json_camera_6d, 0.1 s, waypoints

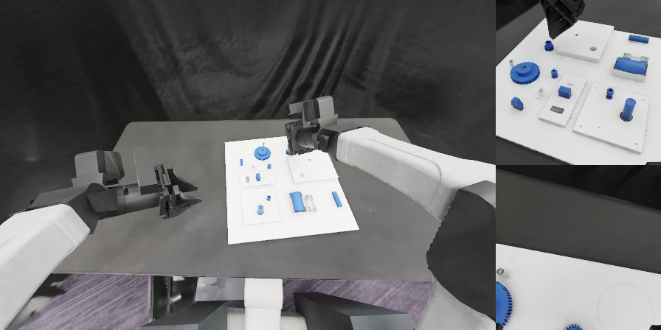R 162 -57 611, -17 -17 97, 96 -25 12, 32. L -138 79 453, 82 -12 56, 45 74 -50, 35. Camera 547, -4 -54 -84
{"right": {"position": [0.162, -0.057, 0.611], "rotation": [-0.218, -0.953, -0.209, 0.961, -0.246, 0.122], "gripper": 0.032}, "left": {"position": [-0.138, 0.079, 0.453], "rotation": [0.351, -0.661, -0.663, 0.450, 0.740, -0.499], "gripper": 0.035}}

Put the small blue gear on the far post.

{"right": {"position": [0.155, -0.073, 0.626], "rotation": [-0.207, -0.937, -0.280, 0.961, -0.248, 0.122], "gripper": 0.032}, "left": {"position": [-0.137, 0.079, 0.452], "rotation": [0.352, -0.664, -0.660, 0.455, 0.737, -0.499], "gripper": 0.035}}
